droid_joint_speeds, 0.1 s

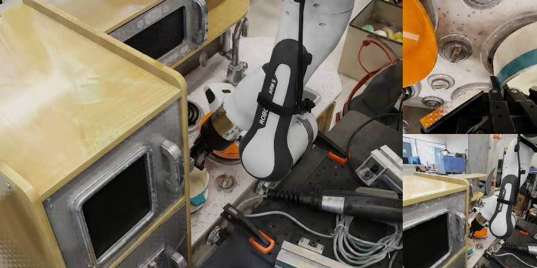R joints -19 62 10 -123 -23 211 -19, 568 26 138, 46 24 -85, -43 90 2, 6. Camera 34 556 991, 48 -51 -71, -73 -68 0

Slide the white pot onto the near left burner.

[-0.14, 0.02, 0.12, 0.00, 0.03, -0.07, -0.13, 1.00]
